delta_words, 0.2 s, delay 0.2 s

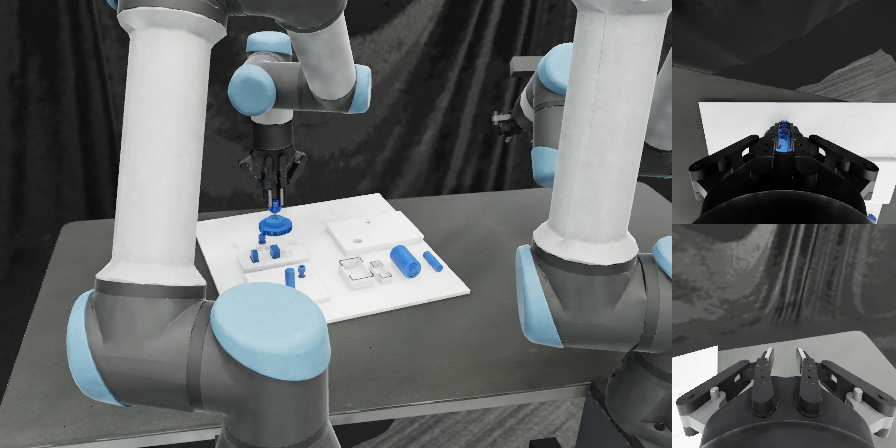R 331 471 1220, 2 64 77, 100 -1 -2, 34. L -115 605 1241, -1 100 0, 94 1 34, 14. Camera 661, 0 47 88, 100 0 0

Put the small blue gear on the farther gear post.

R right 0 close 1 L down 4 tipaway 0 close 14
